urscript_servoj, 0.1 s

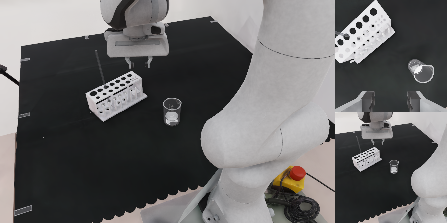R joints -5 4 19 -130 4 125 72, 476 126 248, -17 4 -98, -28 -96 1, 40. Camera -231 298 742, 66 -26 -71, -35 -94 2
servoj([-0.0937, 0.0778, 0.3290, -2.2658, 0.0731, 2.1774, 1.2581])
rq_move(125)

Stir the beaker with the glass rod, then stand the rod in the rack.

servoj([-0.0342, 0.3702, 0.3281, -1.8249, 0.1063, 1.9067, 1.5630])
